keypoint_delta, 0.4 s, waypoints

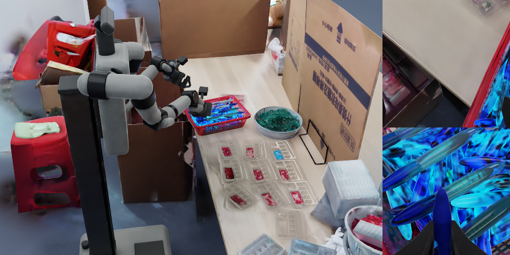R 57 1176 1840, 14 74 65, 98 0 -20, 13. L -44 1095 2012, 46 71 54, 76 1 -66, 89. Base. Camera 1283, 0 56 83, 100 0 0

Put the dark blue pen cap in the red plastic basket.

R499499504505500499496500501 L500500500500500500500500500 B500500500
